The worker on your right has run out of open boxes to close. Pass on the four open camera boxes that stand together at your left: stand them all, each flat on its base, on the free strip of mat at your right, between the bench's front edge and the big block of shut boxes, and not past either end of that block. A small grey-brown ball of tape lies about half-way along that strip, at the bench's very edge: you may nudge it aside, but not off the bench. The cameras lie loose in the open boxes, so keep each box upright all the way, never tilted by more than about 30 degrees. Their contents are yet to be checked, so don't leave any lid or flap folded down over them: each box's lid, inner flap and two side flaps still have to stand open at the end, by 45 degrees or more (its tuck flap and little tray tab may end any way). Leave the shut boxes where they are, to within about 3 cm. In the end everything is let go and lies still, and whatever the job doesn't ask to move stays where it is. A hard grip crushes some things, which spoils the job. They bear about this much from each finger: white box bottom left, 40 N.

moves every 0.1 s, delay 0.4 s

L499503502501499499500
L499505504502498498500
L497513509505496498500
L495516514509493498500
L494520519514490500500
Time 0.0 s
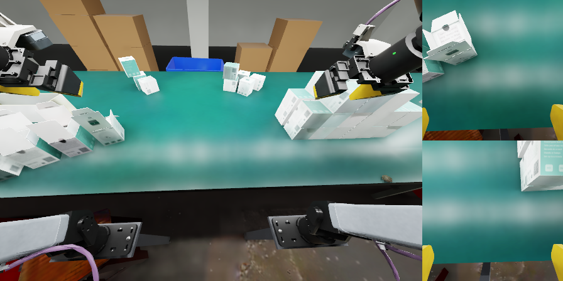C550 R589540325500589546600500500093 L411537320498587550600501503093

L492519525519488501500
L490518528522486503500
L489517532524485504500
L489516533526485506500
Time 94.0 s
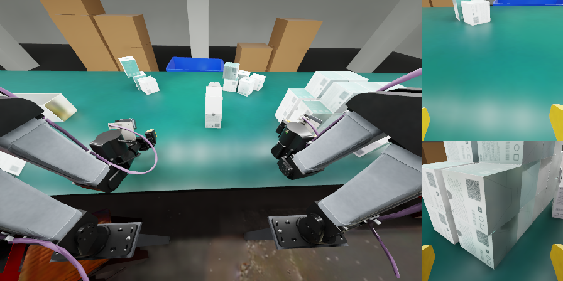C550 R599583338575504566566504425092 L425594342485521597599499515092

R468513501492498497500 L459474489510497505500
R468514502491498496500 L459474488510497505500
R468515502491498495500 L461475488510497506500
R468515503491498495500 L462476487509497506500
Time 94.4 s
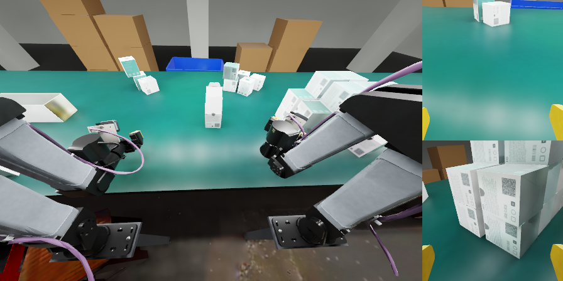C550 R586581342570503571571507430092 L411594339479520596597497522092

R468516503491497494500 L462477485508497507500
R469515503492497494500 L462479484507497507500
R469515502492497494500 L462479483507497507500
R468515502492497494500 L463480483507497508500
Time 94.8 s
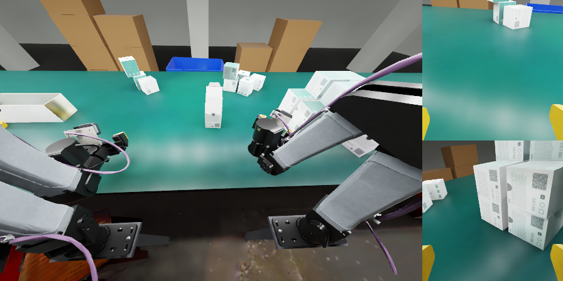C550 R573581345565503576576508435092 L397593334472518594596495529092

R467514502492497494500 L463480483506497508500
R467516503492497493500 L462481483505497509500
R468518502492497493500 L461483483505497509500
R468519502492497492500 L459485484504497509500
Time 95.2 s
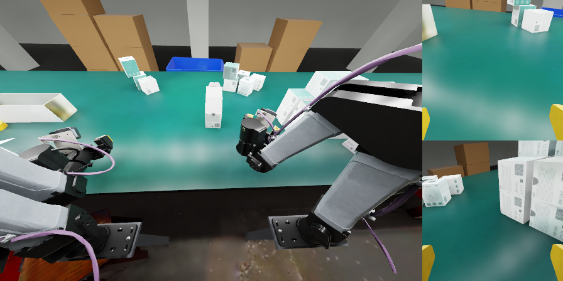C550 R560581348559503581580508441092 L383592328466517592593493536092

R468518501492497492500 L459487483503497509500
R467518501492497493500 L459485482503497510500
R468519501492497493500 L460487480503497510500
R468521500492497492500 L460490479502497509500
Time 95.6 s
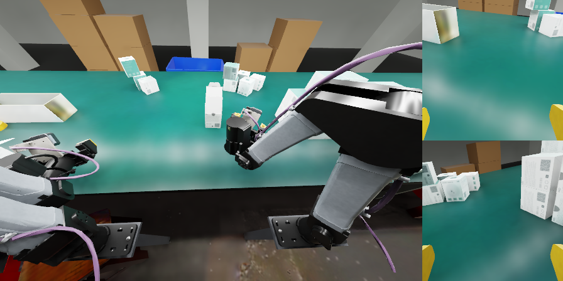C550 R549582351554503584584509446092 L373591321460516590591492542092

R468524500492497491500 L460491478502497509500
R468525499492496491500 L460490478502497510500
R468524499492496492500 L460492477501496510500
R468523500493497492500 L460493476500496510500
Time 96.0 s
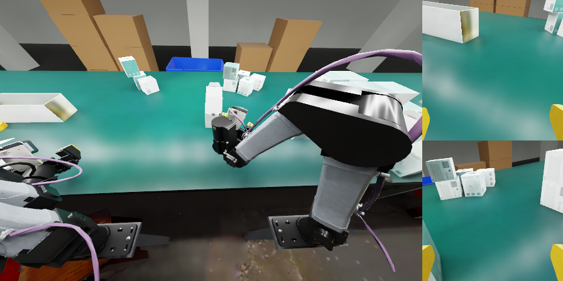C550 R534583354547504588588509453092 L360593313454515587587491548092

R467524501493496492500 L460493475500496511500
R467526500493496492500 L459495474500496510500
R468528500492495491500 L459499474499496509500
R467527501492495491500 L459499475499496509500
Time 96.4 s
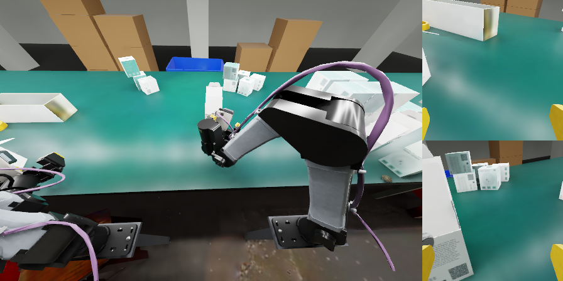C550 R523586355542505591590508458092 L349594306449515585584489552092

R479524500493496491500 L471495483499498509500
R481525501493496491500 L473497485499498508500
R484526502493496491500 L474498486499498507500
R481525503493496491500 L470500484498497507500
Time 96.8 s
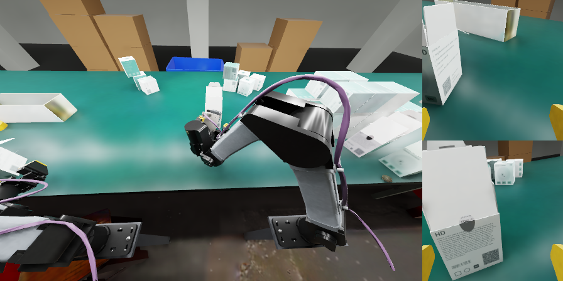C550 R510589358537505593593509463092 L336597297443513581581490558092

R486523500493496491500 L476498486498497507500
R490522500493496490500 L479498490498498506500
R493522501493497490500 L481500492498498505500
R494522502493497490500 L480501492498498505500
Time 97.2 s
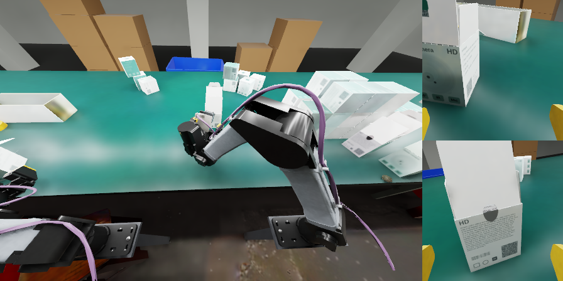C550 R503592359535505594593509465092 L329598293442511580580491559092

R495521502494497491500 L481501491498497504500
R496520502494497491500 L482501491498498504500
R497519502494498491500 L484500492498498504500
R499517503495498492500 L484501493498498504500
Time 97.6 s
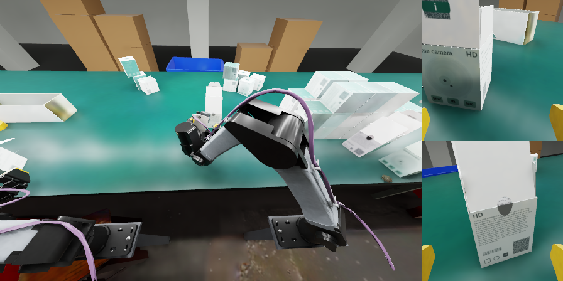C550 R500593361532506594594509467092 L324598292440510580579493560092

R501516504495498492500 L485502495499498503500
R502516503495498493500 L485501495499498503500
R502515503496499493500 L487500495499498503500
R503514502496499494500 L489498495498498504500
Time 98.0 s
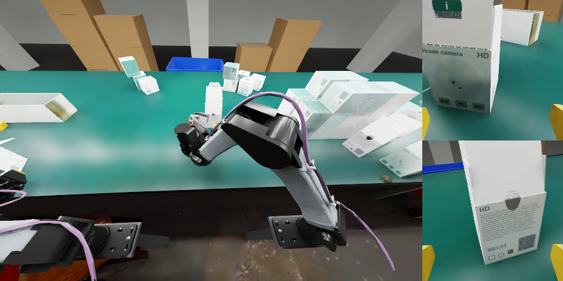C550 R498595361531506595595507469092 L321599291440509579579494561092

R503514502496500494500 L491498495498498503500
R503513501496500494500 L491498495499498503500
R503513501496500494500 L491498495499498503500
R503512501496500495500 L491498495499498503500
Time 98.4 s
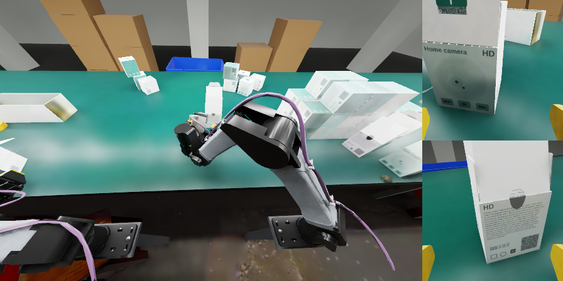C550 R498596362530506595595505470092 L320600291440509579579494561092

R502510501496500495500 L492498495499498503500
R502507500497500496500 L495499495499498502500
R501505499498500497500 L497500496
R500503499 L498500498
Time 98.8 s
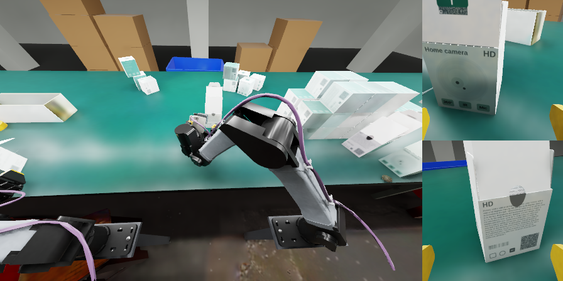C550 R498597362530507595595504470092 L319600291440508579579494561092

hold
hold
hold
hold
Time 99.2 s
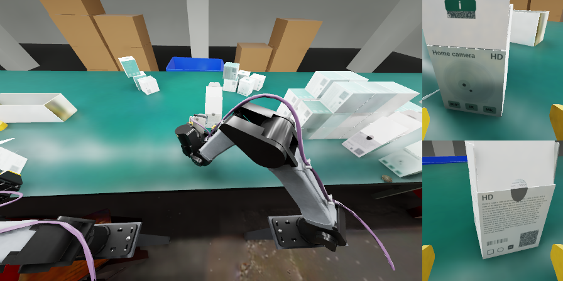C550 R498599362530508595596500470092 L318599290439508579579496562092

hold
R502499503
R505499505
R508499508 L495501502
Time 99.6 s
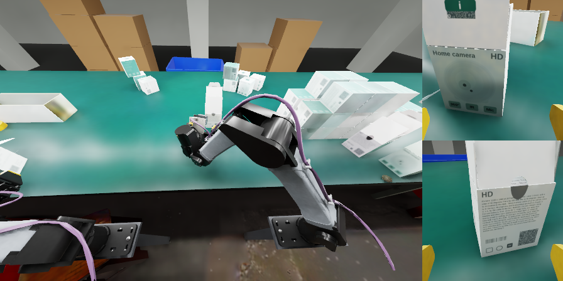C550 R498599362530508595596499470092 L318599290439508579579496562092

R510499510500500501500 L491501504
R511499510 L488502506
R511499510500499502500 L489503507
R511498509 L489505508
R511498508 L490505509
R512497507 L490505510
R512497507500499502500 L490505510
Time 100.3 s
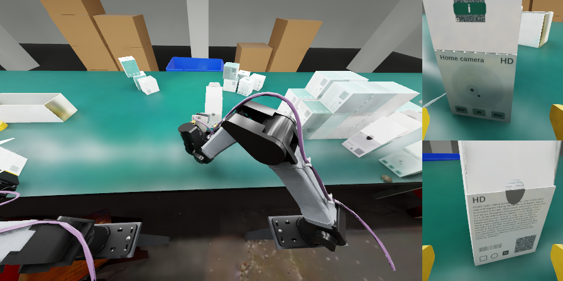C550 R501600366531509595595498470092 L314599290438507578578498563092

R512496507 L489505510
R512494508501499503500 L489506510
R513493508501499503500 L489505509
R513493507501499503500 L490505509
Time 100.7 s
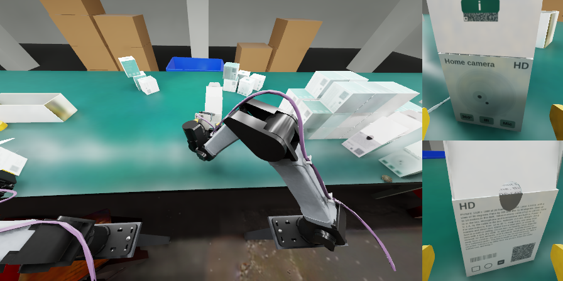C550 R504601369530511595595497470092 L310599291437507578578498563092

R512491507501499503500 L490505510
R512490508501499503500 L490505510
R511488508502499503500 L489506511
R513488509502500503500 L489505511
